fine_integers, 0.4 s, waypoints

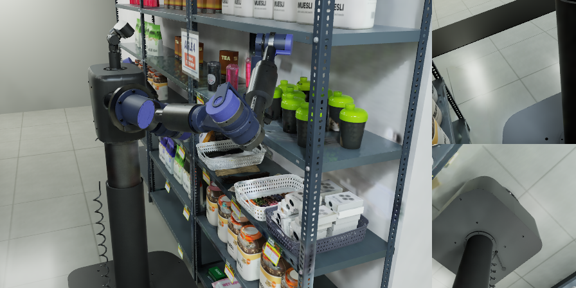R 281 -543 427, -2 2 -100, -70 -72 -1, 90. L 216 251 199, -27 -94 -23, -92 32 -23, 90. Camera -294 -1656 876, 35 87 -34, 93 -37 0
28114,-54272,42740,-28951,11750,379,8957,21580,25072,19878,9734,-16813,10645,9000

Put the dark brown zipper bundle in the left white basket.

28117,-54274,42755,-28946,11750,367,8957,20317,24069,18478,10307,-16075,10257,8963
